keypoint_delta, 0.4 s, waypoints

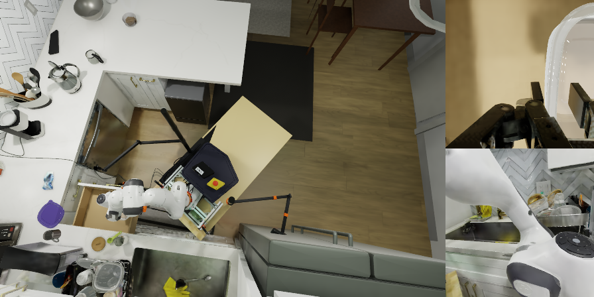R -841 1916 58, 0 99 -11, -13 -11 -99, 30. Camera 1781, 0 96 28, 100 0 0

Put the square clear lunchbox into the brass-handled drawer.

R536339447485500499481496491
